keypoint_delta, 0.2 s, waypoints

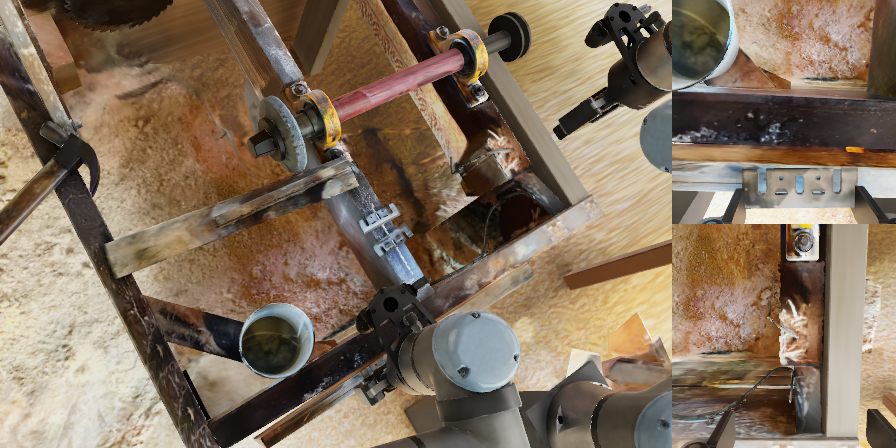R 565 691 407, 0 100 -1, 86 1 51, 87. L 284 805 34, 6 100 -2, 83 -4 56, 74. Camera 857, 24 93 29, 97 -25 0

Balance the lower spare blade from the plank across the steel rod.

R500500500 L524479563483502492504499510
